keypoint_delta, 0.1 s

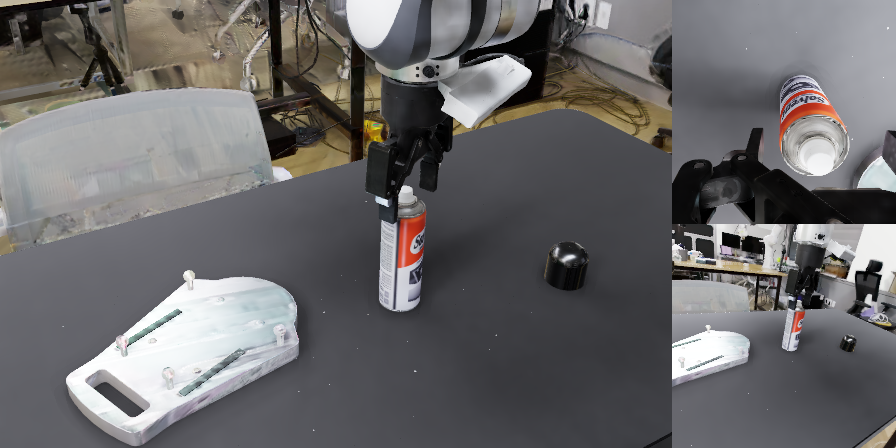R 86 463 771, 1 100 0, -58 0 -81, 86. Camera 611, 0 54 84, 100 0 0

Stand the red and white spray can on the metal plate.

R497535507497500495502500503
